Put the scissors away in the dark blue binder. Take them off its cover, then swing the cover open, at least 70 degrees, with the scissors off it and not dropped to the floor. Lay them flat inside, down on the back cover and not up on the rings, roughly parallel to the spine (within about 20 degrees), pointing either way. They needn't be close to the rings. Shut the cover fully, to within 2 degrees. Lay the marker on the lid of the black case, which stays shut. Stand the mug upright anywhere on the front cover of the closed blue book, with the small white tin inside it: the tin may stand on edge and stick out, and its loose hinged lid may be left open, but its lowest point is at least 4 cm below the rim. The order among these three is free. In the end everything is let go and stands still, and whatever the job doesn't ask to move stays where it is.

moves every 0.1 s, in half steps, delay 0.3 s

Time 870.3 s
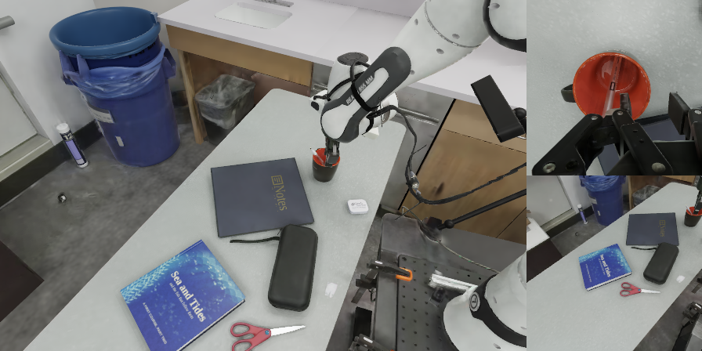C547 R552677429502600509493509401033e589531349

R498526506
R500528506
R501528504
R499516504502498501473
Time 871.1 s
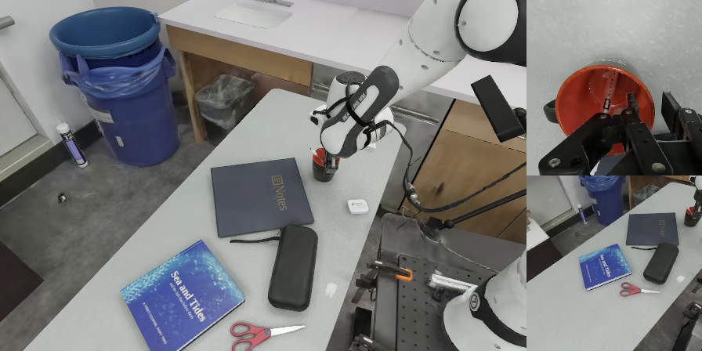C547 R552688429501600509494509401020e587537356

R500500500500500500495
R500500500500500500495
R500500500500500500495
hold
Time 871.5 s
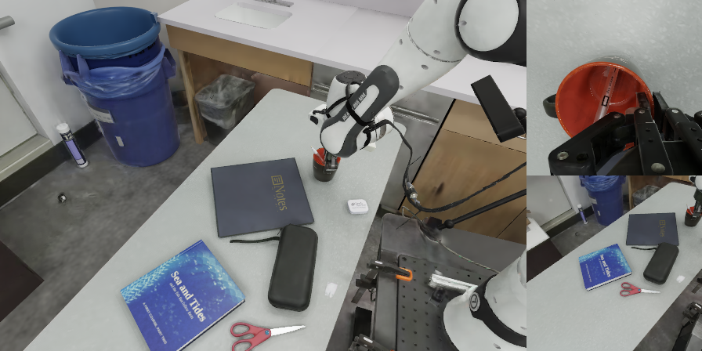C547 R552687430501600509494510401005e587537355

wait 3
R500474500
R500448500
R500434500
R499444497
R499478497
R498494499
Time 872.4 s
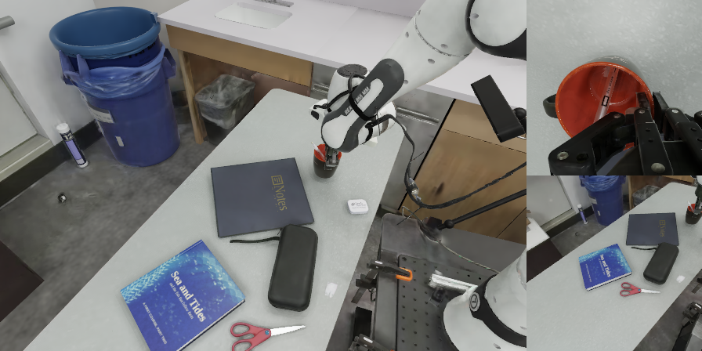C547 R552681430501600510494510401005e588534353

hold
R497498503
R497498503
hold
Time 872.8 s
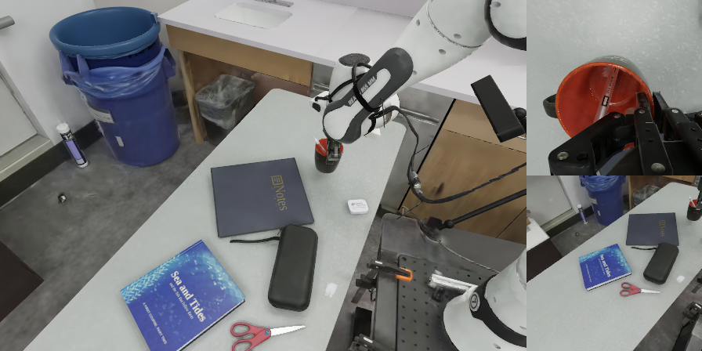C547 R553676429502600509494509401005e590531350

hold
R487498495500496500495e496500499
R454498480500482500495e484500492
R407498456500464500495e466500482
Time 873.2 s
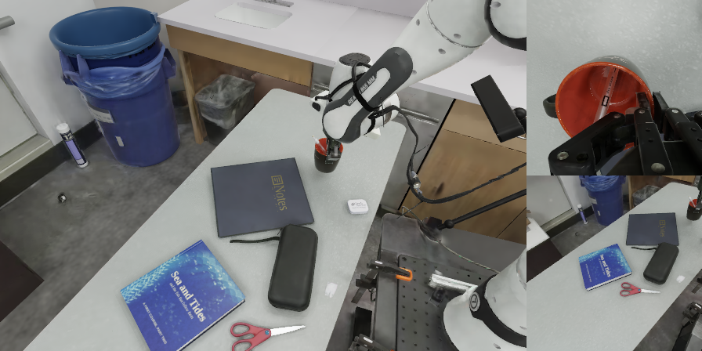C547 R552676429501600509494509401005e590531349

R368496428498448499495e451502471
R343496402498434499495e443502464
R334496378498426499495e440502454
R328496353500420500495e438502445
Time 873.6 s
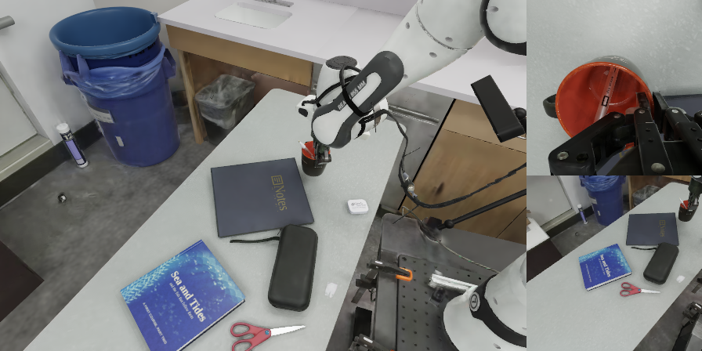C547 R539676423499600509515509402005e585531347

R336496330498416499495e441502438
R350494314498416499495e447502431
R373496309498420499495e454502430
R397496313500424500495e462502430
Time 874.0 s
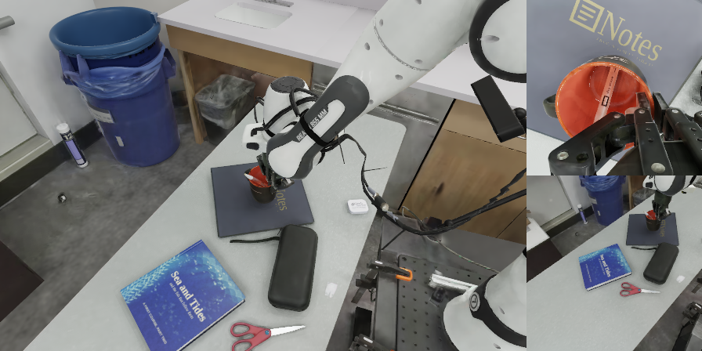C547 R503675394494600507567509427005e573531336

R421498327499432502495e471502437
R444496354499444502495e480502447
R465498391500460500495e488502460
R483498439500476500495e493502478
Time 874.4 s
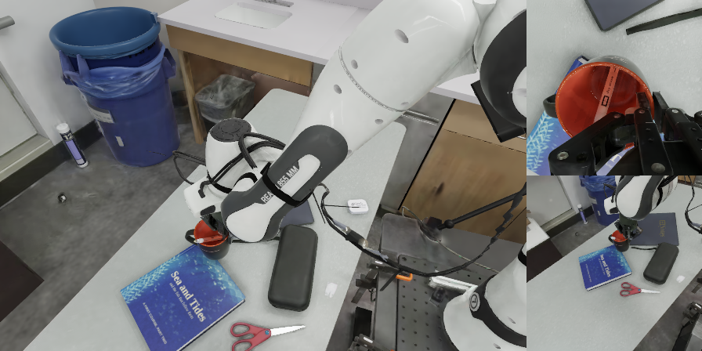C547 R477674352491600502597509479005e564532322

R495500484500492500495e498500493
R500500506
R501500504
hold
